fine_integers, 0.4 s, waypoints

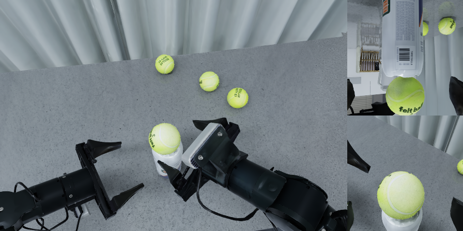R 284 -35 285, 65 57 -50, 66 -75 0, 99. L 276 85 213, 33 -85 -41, 94 35 1, 99. Camera 138 3 737, 42 -6 -91, -15 -99 0
28448,-3466,28468,-22958,-8683,-13193,9907,27580,8465,21339,11826,17031,-7583,9895

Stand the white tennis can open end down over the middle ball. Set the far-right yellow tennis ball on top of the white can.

26869,-4712,30070,-23045,-8773,-13034,9960,27551,8467,21334,11818,17045,-7590,9924
